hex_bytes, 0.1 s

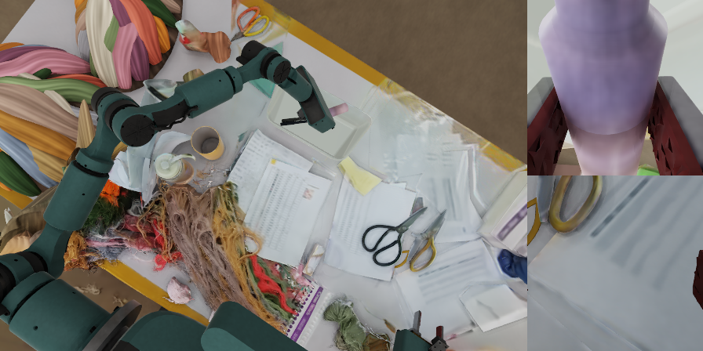R 432 843 -300, 44 64 63, 83 -2 -56, 57. L 170 817 259, 51 86 -4, -32 23 92, 25. Camera 972, 0 99 11, 100 0 0

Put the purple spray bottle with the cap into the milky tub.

8008008008008008005B485F8458B8800800800FFF
